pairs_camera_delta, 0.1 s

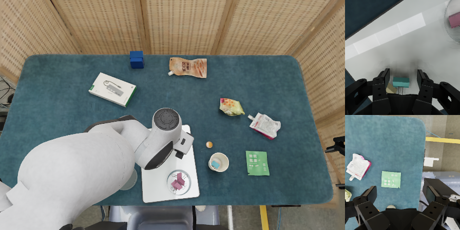R 449 146 563, -3 36 93, 5 93 -36, 85. L -19 132 848, -1 37 93, -44 83 -34, 48. Camera 869, 2 -36 -93

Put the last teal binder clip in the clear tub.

R: position x=+0 y=+0 z=+0 | L: position x=-12 y=-9 z=+6 rotation rx=+0.6 ry=-0.9 rz=+0.1 grip=+1
